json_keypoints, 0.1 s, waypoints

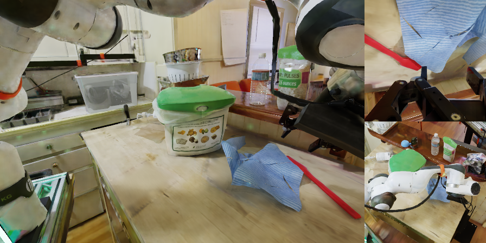R 689 -262 151, 21 58 -78, -56 73 39, 56. Camera 290 -517 347, 35 88 -33, 92 -38 -4
{"arm": {"points": [662.9, -332.0, 245.3, 710.1, -289.8, 136.4, 667.1, -234.0, 166.2]}}

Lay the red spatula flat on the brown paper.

{"arm": {"points": [709.8, -371.5, 208.1, 773.7, -343.4, 104.3, 722.9, -295.0, 110.1]}}
